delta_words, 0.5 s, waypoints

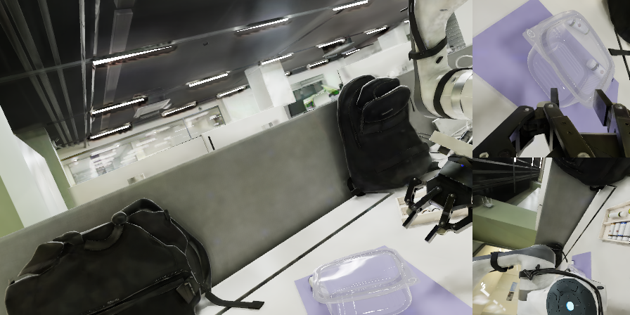R 272 310 603, -85 52 -1, -36 -57 74, 38. Camera 415, -2 6 100, 93 37 0

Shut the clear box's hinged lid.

R right 18 up 39 near 3 tipnear 1 ccw 1 tipleft 1 open 45
